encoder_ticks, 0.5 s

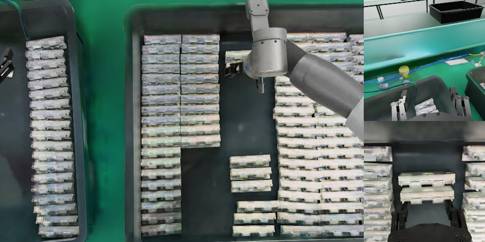R joints 62 30 -86 -73 133 39 -61, 492 -141 54, 18 1 -98, 1 -100 -1, 64. L joints 14 28 -29 -125 -30 46 -25, 464 339 325, 92 -25 -29, -26 -97 1, 72. Camera 177 20 1046, 20 -1 -98, -4 -100 0
2757,2386,1074,1213,3566,2488,1359,64,2207,2368,1718,624,1706,2573,1765,72

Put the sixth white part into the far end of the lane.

2766,2425,1088,1059,3642,2418,1242,63,2207,2368,1718,624,1706,2573,1765,72
